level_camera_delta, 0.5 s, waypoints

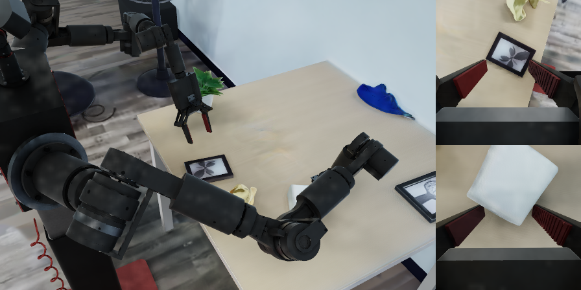R 296 953 774, -11 97 22, 89 0 46, 86. L -60 860 1021, 27 92 -28, -73 0 -68, 78. Camera 985, 0 66 75, 100 0 0

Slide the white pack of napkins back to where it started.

R460499576501499500500 L388506669498525499491
